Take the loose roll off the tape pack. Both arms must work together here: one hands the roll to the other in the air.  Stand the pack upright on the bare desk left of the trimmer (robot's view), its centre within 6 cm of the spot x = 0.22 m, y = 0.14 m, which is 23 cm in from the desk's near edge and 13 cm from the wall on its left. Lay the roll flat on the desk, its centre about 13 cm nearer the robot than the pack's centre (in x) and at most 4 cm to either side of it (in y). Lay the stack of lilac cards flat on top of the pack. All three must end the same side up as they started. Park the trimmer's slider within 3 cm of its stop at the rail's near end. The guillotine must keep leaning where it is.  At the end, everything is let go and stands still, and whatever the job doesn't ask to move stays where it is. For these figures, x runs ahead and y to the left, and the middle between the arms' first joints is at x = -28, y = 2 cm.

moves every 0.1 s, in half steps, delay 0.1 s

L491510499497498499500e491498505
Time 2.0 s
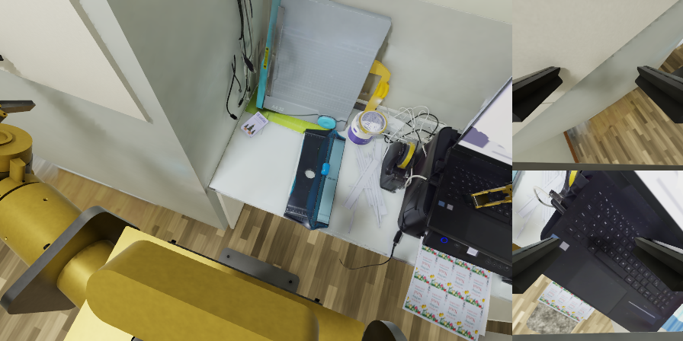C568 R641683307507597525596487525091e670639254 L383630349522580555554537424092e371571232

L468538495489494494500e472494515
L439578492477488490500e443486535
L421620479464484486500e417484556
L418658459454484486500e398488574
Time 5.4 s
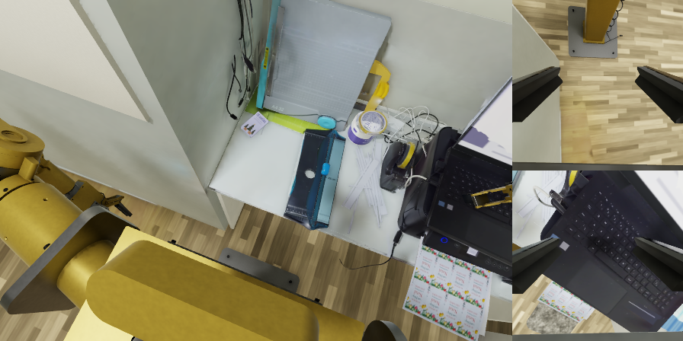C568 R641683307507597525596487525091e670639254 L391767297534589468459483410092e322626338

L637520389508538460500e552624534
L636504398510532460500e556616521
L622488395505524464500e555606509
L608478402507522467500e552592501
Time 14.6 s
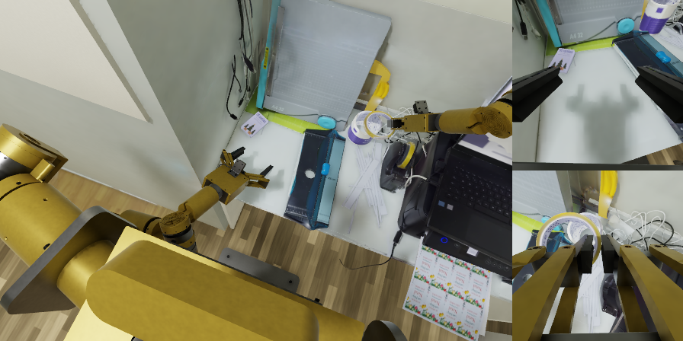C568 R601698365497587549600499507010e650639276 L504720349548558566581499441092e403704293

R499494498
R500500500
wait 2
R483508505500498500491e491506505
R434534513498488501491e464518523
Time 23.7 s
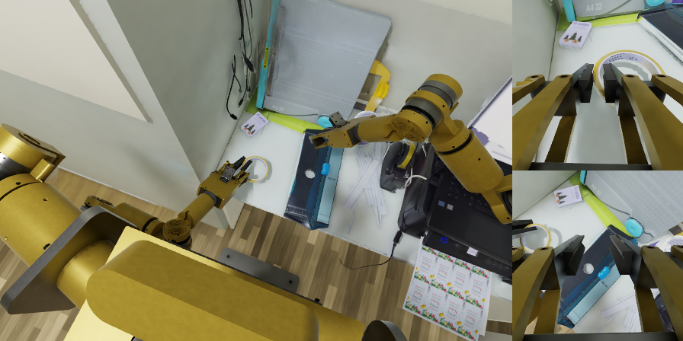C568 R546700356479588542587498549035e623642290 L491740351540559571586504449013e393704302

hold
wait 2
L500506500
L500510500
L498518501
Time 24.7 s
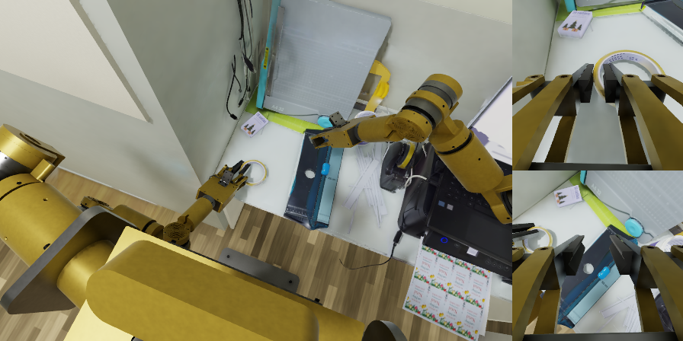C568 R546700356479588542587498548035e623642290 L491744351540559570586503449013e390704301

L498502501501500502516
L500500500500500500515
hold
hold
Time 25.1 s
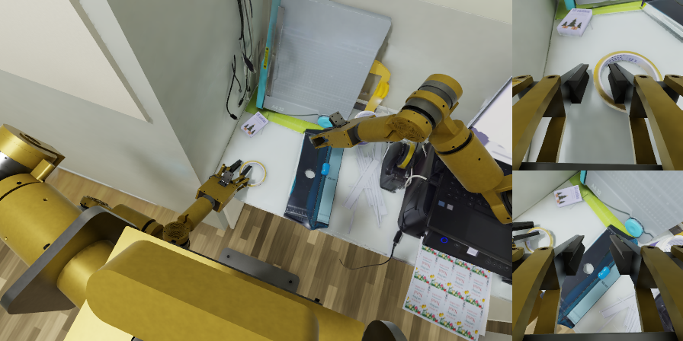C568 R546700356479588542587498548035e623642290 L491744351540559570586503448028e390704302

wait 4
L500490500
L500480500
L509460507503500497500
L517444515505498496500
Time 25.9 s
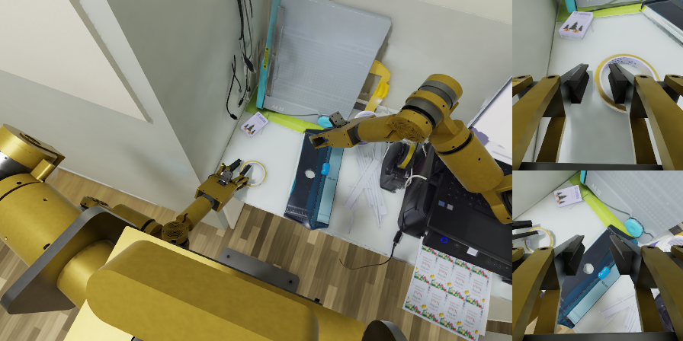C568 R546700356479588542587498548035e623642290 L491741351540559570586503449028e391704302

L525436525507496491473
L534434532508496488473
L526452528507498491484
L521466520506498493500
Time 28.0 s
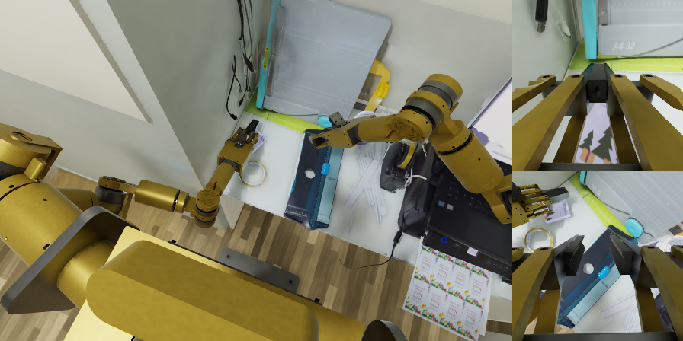C568 R546700356479588542587498548035e623642290 L500738389533541585593499464000e401701315

L499500464501506502500e483506489
L494500395501518502500e452514465
L488504380500520500500e441514459
L487510434498510501500e463506478
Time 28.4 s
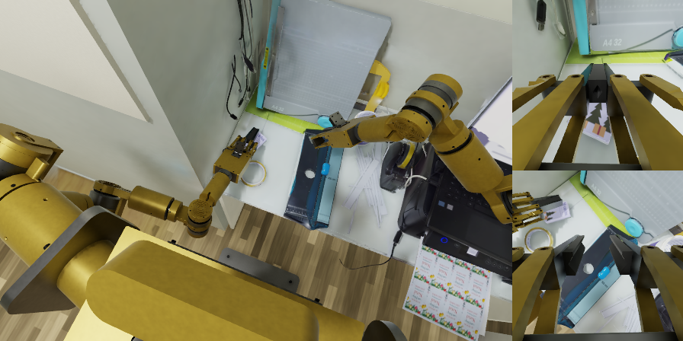C568 R546700356479588542587498548035e623642290 L500737377539540583590500457000e398702312

L493508483
L500500500
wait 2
L500502500
L500504500
L498504501
L500506500
L500506500
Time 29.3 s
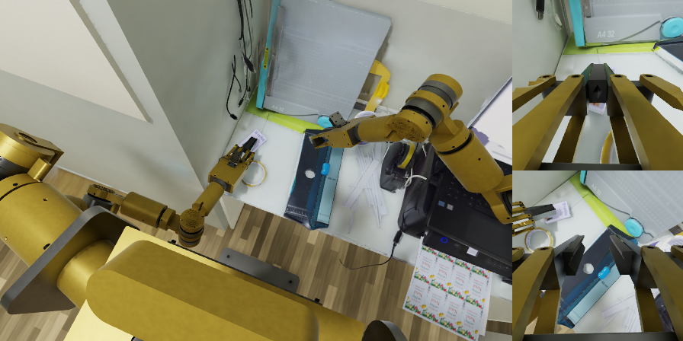C568 R546700356479588542587498548035e623642290 L499739372541541581589500455000e394703310

L500504500
L500504500
L499506498
L500506500
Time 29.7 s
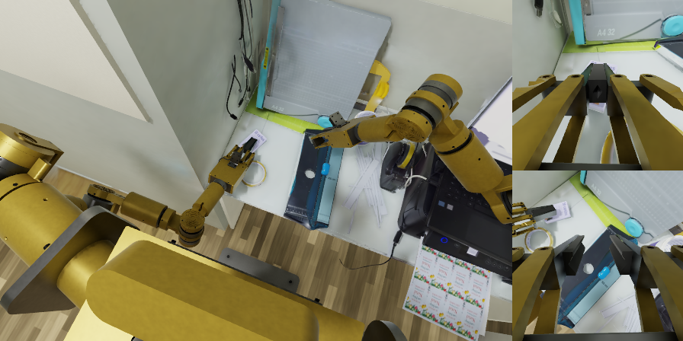C568 R546700356479588542587498548035e623642290 L499740372541541581589500455000e394703310

L500506500
L500504500
L500504500
L500506500
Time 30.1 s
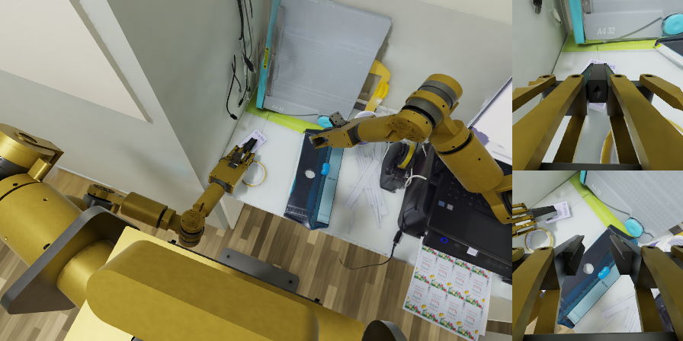C568 R546700356479588542587498548035e623642290 L499741372541541581589500455000e394703310

L500506500
L500506500
L500506500
L500500500
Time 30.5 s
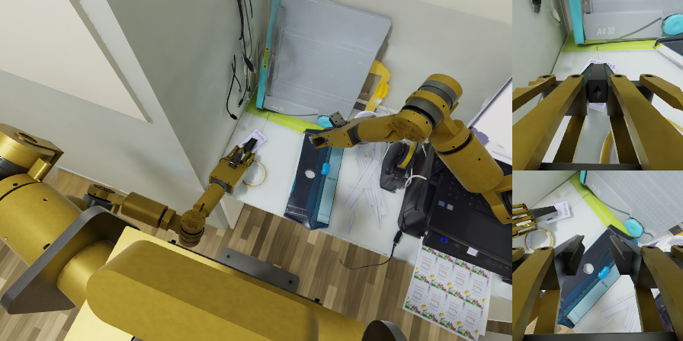C568 R546700356479588542587498548035e623642290 L499741372541540582589500455000e394703310

hold
L500500500
hold
L500502500
L500504500
L512504504500498500500
L523502504500496500500
L527500504500494500500
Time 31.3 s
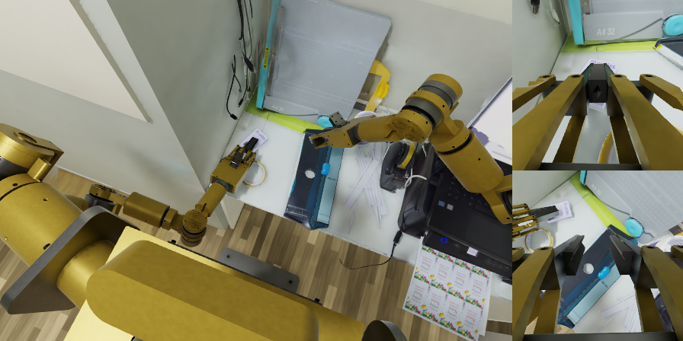C568 R546700356479588542587498548035e623642290 L500741373540540582590500456000e396703310

L529500504500494500500
L531500503500494500500
L500500500500500500500
L500500500500500500500
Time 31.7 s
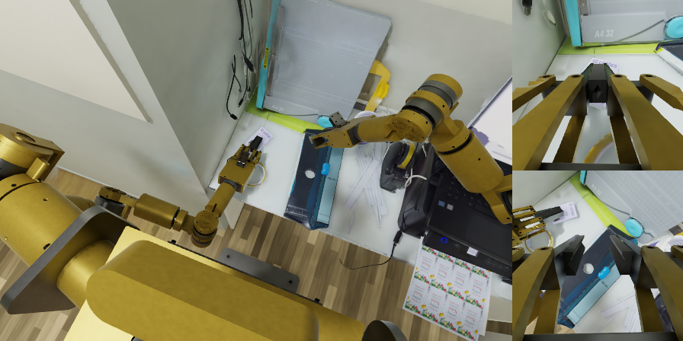C568 R546700356479588542587498548035e623642290 L504740374538540584591500459000e402703308

L484518502
L497502497
L491502499
L489500498
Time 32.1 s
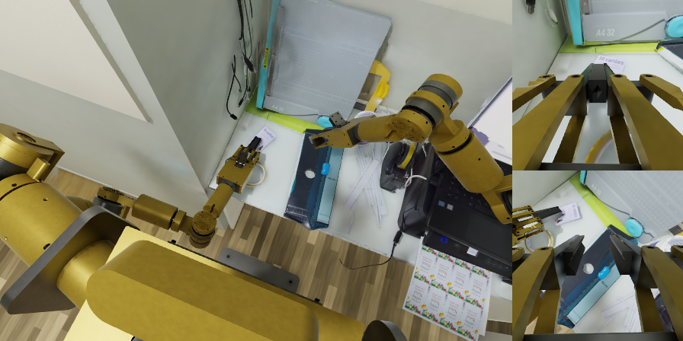C568 R546700356479588542587498548035e623642290 L502741373537540584591500459000e401703308

L493502498
hold
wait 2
L507502497500498500500
L515502494500494500500
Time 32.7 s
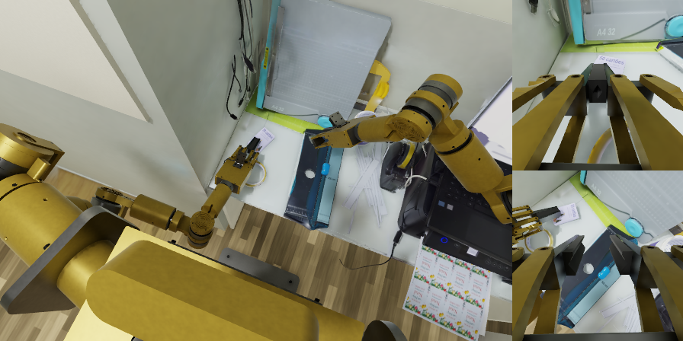C568 R546700356479588542587498548035e623642290 L501741373537540584591500460000e401703308

L520502490500492500500
L525500488500494500500
L518500491
L509494495
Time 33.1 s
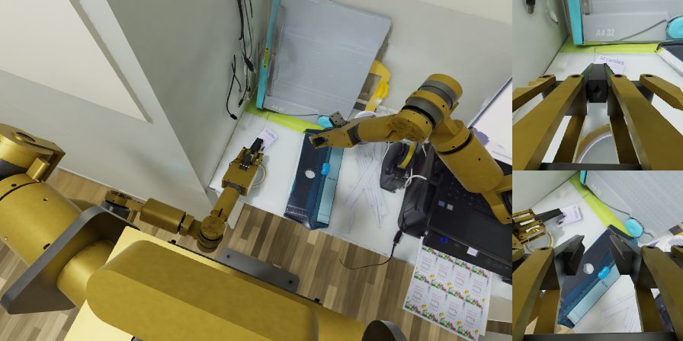C568 R546700356479588542587498548035e623642290 L505741372533540586593500464000e407702305

L501488497
L508482505498508501527
L516482513498516501527
L508488516500514500540
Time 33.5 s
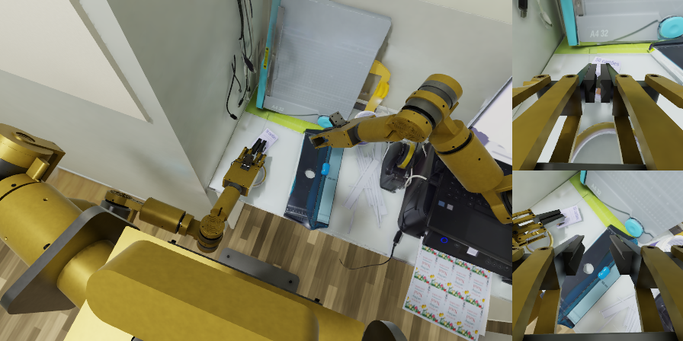C568 R546700356479588542587498548035e623642290 L507739371536542583592501460014e406702306

L503492514500510500537
L504496509498508501526
L504496509500506500511
L505494507500506500500
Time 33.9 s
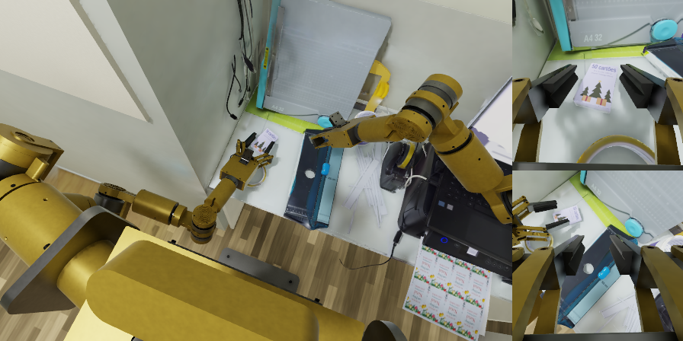C568 R546700356479588542587498548035e623642290 L508738374543542580588500453058e402702311

L504496505500506500500
L502496506500504500500
L500498504
L501498504500504500511
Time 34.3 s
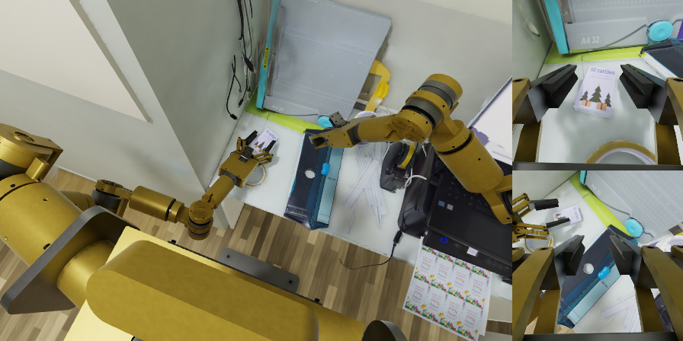C568 R546700356479588542587498548035e623642290 L509737374545542578586501450059e400702313

L504498505500504500511e492496518
L502498506500504500508
L504496505
L502498506500504500500
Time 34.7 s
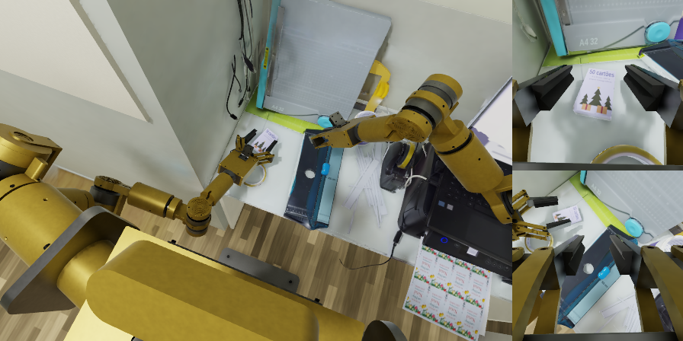C568 R546700356479588542587498548035e623642290 L510736375547542577585500447068e398701316

L503498503
L501498504500504500500
L503498503
L502498506500504500500
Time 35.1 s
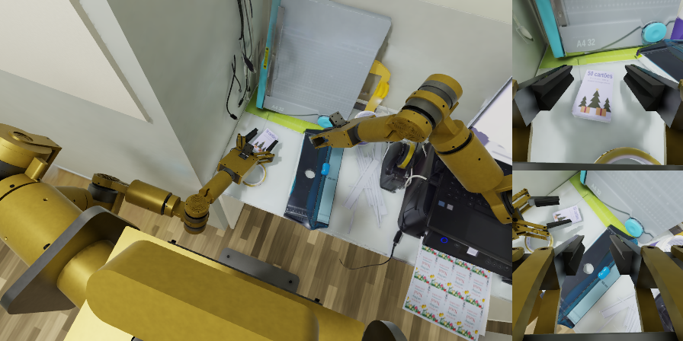C568 R546700356479588542587498548035e623642290 L510736375550543576583500445069e397701318

L504496505
L500496506500504500500
hold
hold
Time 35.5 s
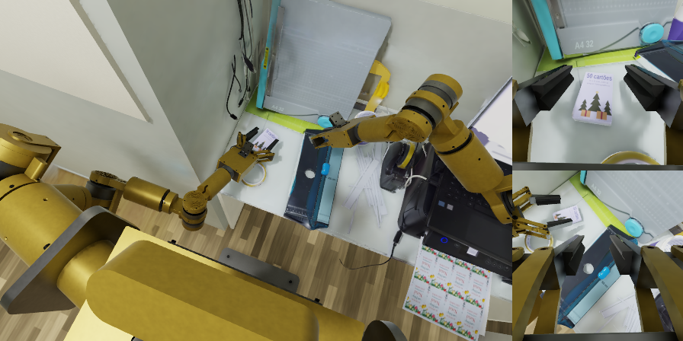C568 R546700356479588542587498548035e623642290 L511736376552543574582500443069e395701319

hold
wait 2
R529508519499508503500e515504494
R608530561500526504500e555512476
R705554596500546504500e596518454
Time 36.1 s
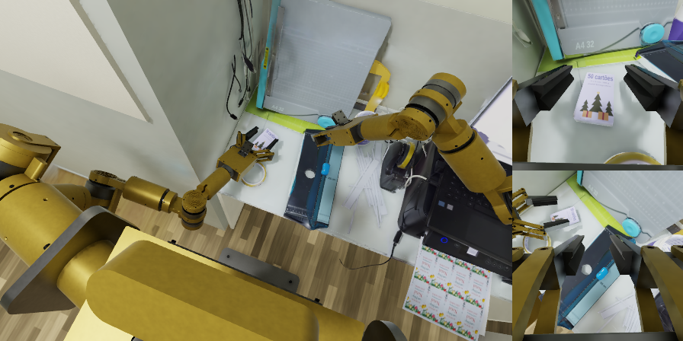C568 R551701360480588543590499544035e626642288 L511735376552543574582500442069e395701319

R774568597501556504500e615516436
R781562571503554501500e607512433
R708544533501538497500e570506449
R593520507499516498500e530502478
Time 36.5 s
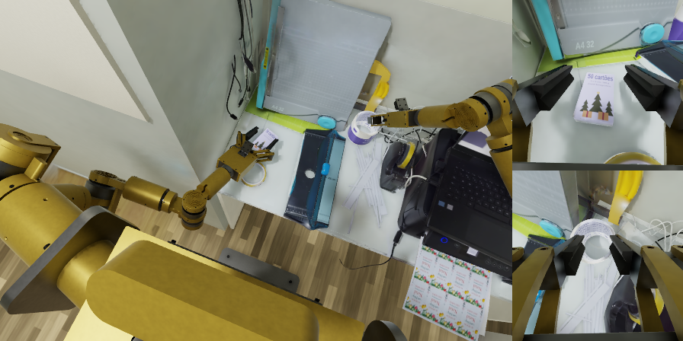C568 R600712377494587550599500511035e645645278 L511735376552543574582500442069e395701319

R522506500
hold
hold
hold
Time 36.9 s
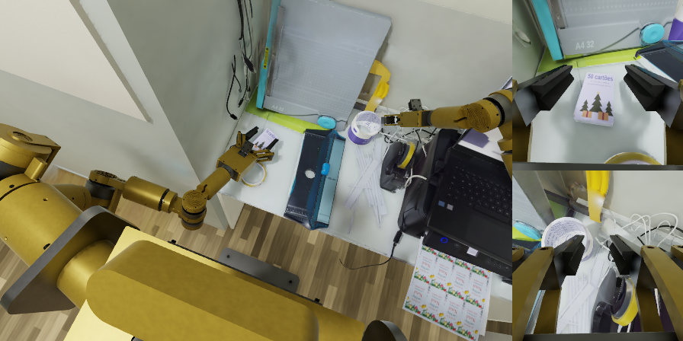C568 R608714377497587550600500506035e647645276 L511735376552543574582500442069e395701320

R492506507502500493500 L500504500
R484512515502500489500 L499506503
R477510513500498489500 L499506503
R481514512501500491500 L498512501
R484520513501500491500 L498516501
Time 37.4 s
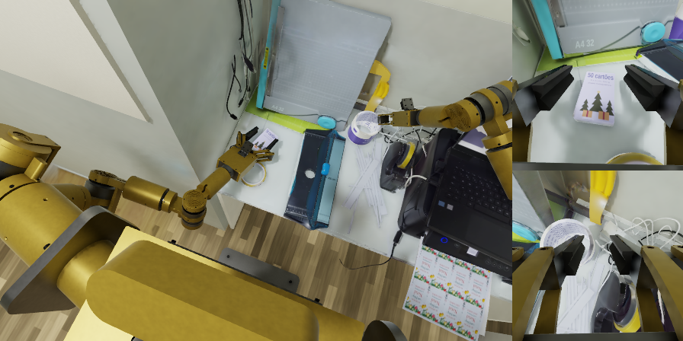C568 R605716380503586550600493506035e643646279 L511737377552543574582500442069e395700320

R486518508500498494500 L498514501500498500500
R491516504 L498520501
R498516501 L500526500
R499514498 L500526500
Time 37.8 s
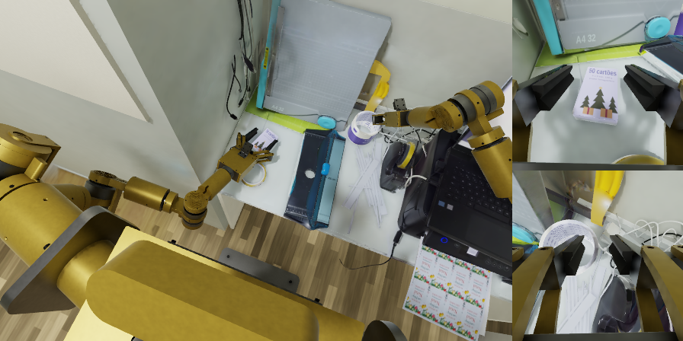C568 R603719382506586551599489507035e639647281 L511741378552542574582500443069e395701319

R502516499 L500526500
R502518499 L500528500
R502514499 L499518498
R502514499 L503506497500500500496
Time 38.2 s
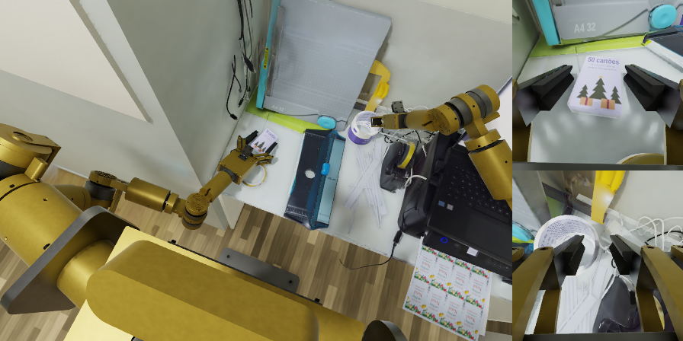C568 R604722382506586551599490507035e639649280 L510746378551543575582500443069e395701319

R502518499 L509500495
R502520499 L508500493500500500489
R502520499 L508500493498500501491
R501514497500500500465 L507500495498500501460
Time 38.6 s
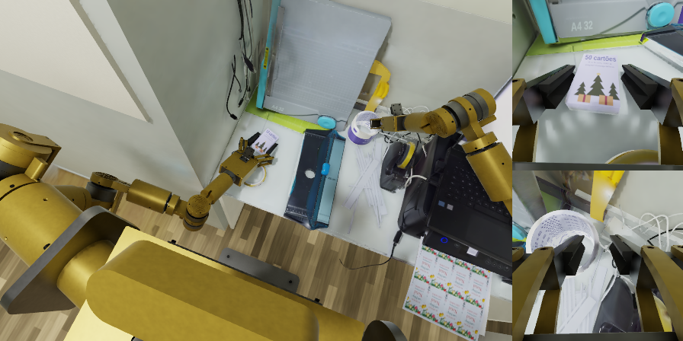C568 R604725382506586551599490507035e639650280 L512746376551543574582500443060e396701318

R501506497500500500465 L504500499500500500460
R502502499500500500477 L500500500500500500460
R500500500500500500491 L500500500500500500460
R500500500500500500492 L500500500500500500460
